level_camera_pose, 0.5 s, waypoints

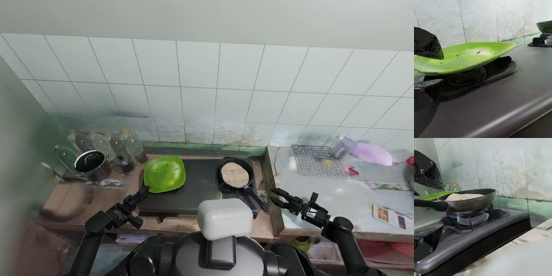R 394 1031 462, -74 30 61, 14 95 -29, 59. L -320 1080 504, 48 38 79, -29 92 -27, 32. Camera 1310, 2 76 64, 100 -3 0
R599758365426530561514595471059 L420770376548538579471592473032

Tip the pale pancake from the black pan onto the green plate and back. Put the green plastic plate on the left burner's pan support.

R599758365426530561514595471060 L417766371548538579471592474038
